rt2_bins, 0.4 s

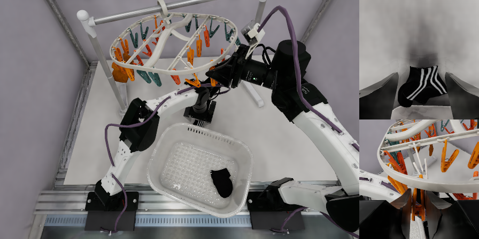R 305 -65 403, 49 87 -5, 84 -49 -24, 15. L 345 -35 41, 26 -8 -96, -31 -95 -1, 67. Camera -113 10 856, 49 4 -87, 0 -100 -4

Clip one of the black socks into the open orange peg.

0 128 128 128 128 128 128 255 127 127 126 127 126 128 60
